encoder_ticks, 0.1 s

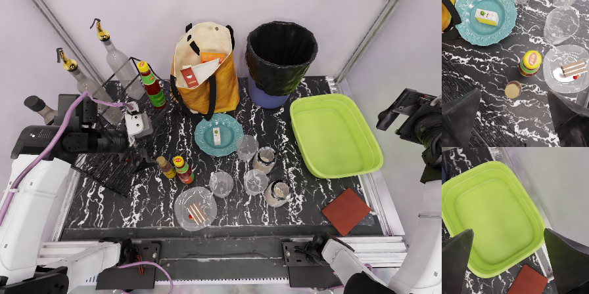R joints -32 68 78 -38 -9 -4, 310 -468 336, 83 -33 -44, -37 -93 0, 86. L joints -4 77 80 -66 46 57, 276 189 260, 28 -73 -62, -95 -32 -5, 85. Camera 28 -13 780, 43 1 -90, -1 -100 -2
1680,2819,2939,1619,1941,1999,86,2002,2919,2959,1301,2567,2700,85

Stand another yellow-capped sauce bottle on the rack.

1680,2819,2939,1619,1941,1999,86,1961,2935,2914,1273,2581,2752,86
